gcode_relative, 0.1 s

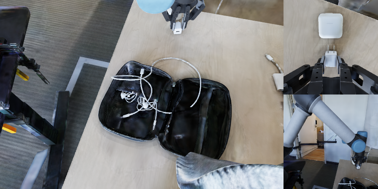R 630 134 35, 0 0 -100, 100 0 0, 23. Camera 483 -372 554, 2 45 -89, 100 -6 0

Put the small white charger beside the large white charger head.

G91 G1 X0.4 Y0.0 Z1.1 A0.0 B0.0 C0.0 S42.2
